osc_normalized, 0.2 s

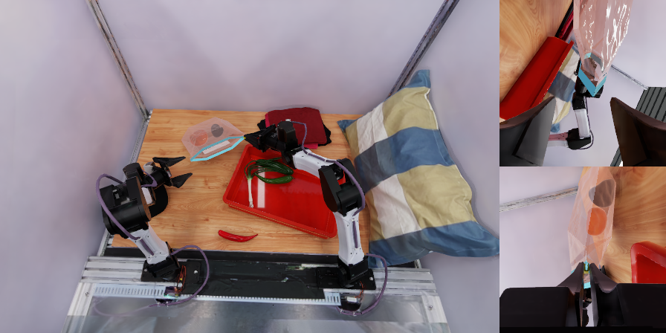R 507 53 145, 63 71 -31, -26 -19 -95, 6. L 367 296 126, 76 -62 -22, 46 26 85, 70. Camera -166 32 995, 53 1 -85, 3 -100 1

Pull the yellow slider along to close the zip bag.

[0.002, -0.007, -0.004, 0.001, 0.001, -0.014, 1.00, -0.004, -0.001, 0.000, -0.002, -0.003, -0.007, -0.58]
